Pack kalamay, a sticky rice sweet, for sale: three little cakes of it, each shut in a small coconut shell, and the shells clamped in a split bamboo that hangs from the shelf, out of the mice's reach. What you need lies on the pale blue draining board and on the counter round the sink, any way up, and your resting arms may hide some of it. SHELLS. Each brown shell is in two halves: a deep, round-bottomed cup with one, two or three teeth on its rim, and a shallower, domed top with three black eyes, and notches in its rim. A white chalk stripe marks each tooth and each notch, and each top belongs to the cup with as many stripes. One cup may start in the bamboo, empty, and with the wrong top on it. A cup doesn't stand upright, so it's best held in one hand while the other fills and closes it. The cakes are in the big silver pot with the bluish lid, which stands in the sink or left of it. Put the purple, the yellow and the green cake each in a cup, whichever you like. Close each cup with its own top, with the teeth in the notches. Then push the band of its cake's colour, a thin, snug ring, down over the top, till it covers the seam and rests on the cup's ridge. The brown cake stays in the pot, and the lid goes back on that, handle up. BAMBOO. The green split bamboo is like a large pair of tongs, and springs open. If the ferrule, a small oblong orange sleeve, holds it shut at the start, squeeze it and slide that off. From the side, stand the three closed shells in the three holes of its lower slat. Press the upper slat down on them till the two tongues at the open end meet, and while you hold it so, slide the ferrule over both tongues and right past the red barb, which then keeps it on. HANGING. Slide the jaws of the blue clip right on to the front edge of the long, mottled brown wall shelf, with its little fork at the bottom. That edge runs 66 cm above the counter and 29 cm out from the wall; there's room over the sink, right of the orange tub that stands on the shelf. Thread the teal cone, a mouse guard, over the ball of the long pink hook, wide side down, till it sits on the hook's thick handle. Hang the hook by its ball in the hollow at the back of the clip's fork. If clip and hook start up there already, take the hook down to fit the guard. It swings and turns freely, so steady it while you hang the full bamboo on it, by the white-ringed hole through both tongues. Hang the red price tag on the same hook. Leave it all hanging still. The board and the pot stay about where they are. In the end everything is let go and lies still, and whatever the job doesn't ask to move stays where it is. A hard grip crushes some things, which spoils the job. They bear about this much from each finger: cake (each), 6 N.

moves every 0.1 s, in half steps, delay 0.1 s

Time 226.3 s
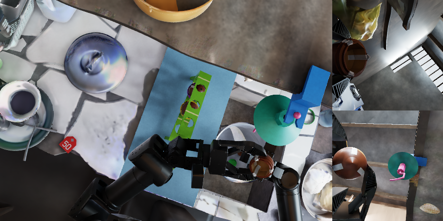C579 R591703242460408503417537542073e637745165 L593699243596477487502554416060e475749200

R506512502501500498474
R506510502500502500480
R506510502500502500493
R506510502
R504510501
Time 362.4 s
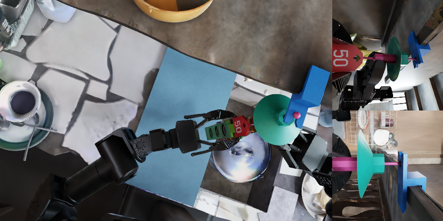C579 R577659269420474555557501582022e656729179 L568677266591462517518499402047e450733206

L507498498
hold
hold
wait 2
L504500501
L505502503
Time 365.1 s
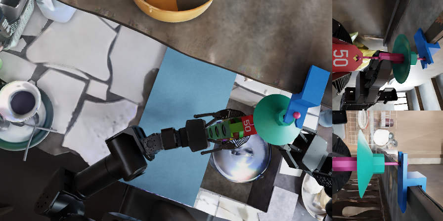C579 R577659269420474555557501582022e656729179 L574679267591462517518499402047e454736210

hold
hold
R500500500500500500525 L500500500500500500514
R500500500500500500525 L500500500500500500512
R500500500501500498522 L500500500500500500510
R497496495502500499509
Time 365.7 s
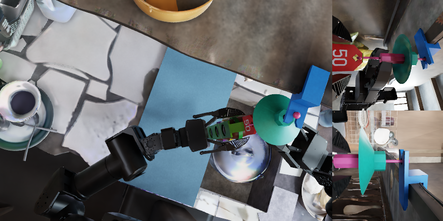C579 R578660270421475556557502582044e656729179 L574679267591462517518499402057e454736210

R497494495
R495494495
R497496495
R499496498
R508502492 L488504499
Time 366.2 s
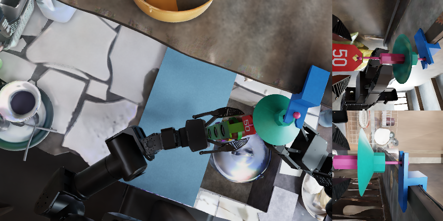C579 R578659269421475556557501582045e657729178 L574679267591462517518499402057e454736209

R518504488 L478510496
R515506489 L482510497
R515506489 L483508495
R518508486 L477506494
R515506489 L483506495
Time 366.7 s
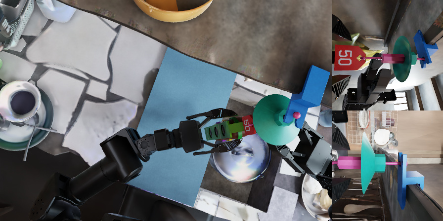C579 R582660266421475556557501582045e658729174 L569681266591462517518499402057e451735205

R513506491 L484506498
R514508487 L481506495
R515508489 L481506495
R513508491 L483504495
R513508491 L483504495
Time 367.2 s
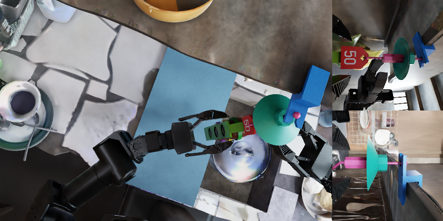C579 R585662264421475556557501582045e659730169 L565682265591462517518499402057e448733200

R513508491 L485504496
R510506492 L486502496
R508504492 L488502497
R508504492 L488502497
R508506492 L488502497
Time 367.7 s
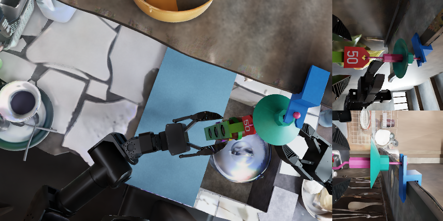C579 R588663262421475556557501582045e660730166 L561683265591462517518499402057e446731197

R508506494 L490502497
R505504495 L492500498
R505504495 L492500498
R503504495 L492500498
R505504495 L492500498
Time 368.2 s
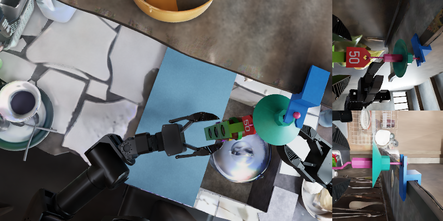C579 R589664261421475556557501582045e660730163 L559684264591462517518499402057e445730195

R505502495 L492500498
R505502495 L494500498
R503504495 L494500498
R503504495 L492498498
R505504495 L492500498
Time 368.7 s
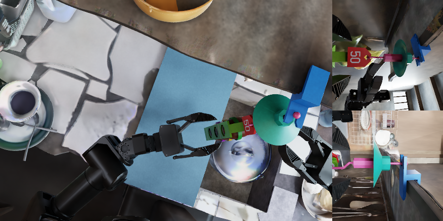C579 R590664260421475556557501582045e660730162 L558684264591462517518499402057e445730193

R505504495 L492500498
R505504497 L492500498
R505504497 L492500498
R503502497 L496500499
hold
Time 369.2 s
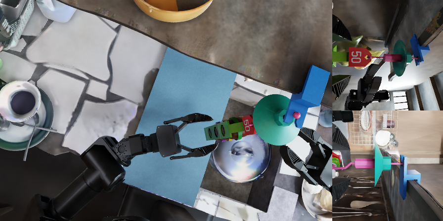C579 R592665259421475556557501582045e660730160 L556685264591462517518499402057e444729192

hold
hold
hold
hold
hold
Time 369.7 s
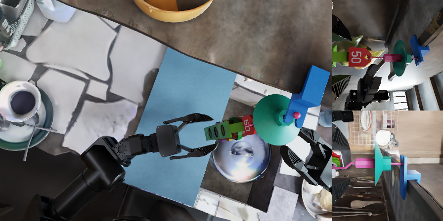C579 R591665259421475556557501582045e660730160 L556685264591462517518499402057e444729192

hold
hold
hold
hold
hold
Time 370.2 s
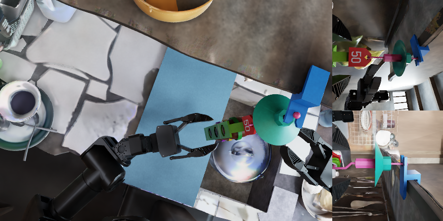C579 R591665259421475556557501582045e660730160 L556685264591462517518499402057e444729192

hold
hold
hold
hold
hold
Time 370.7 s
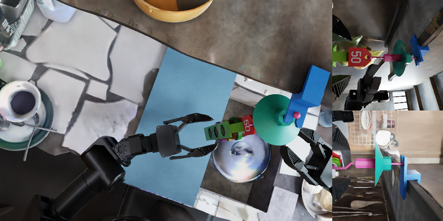C579 R591665259421475556557501582045e660730160 L556685264591462517518499402057e444729192

done
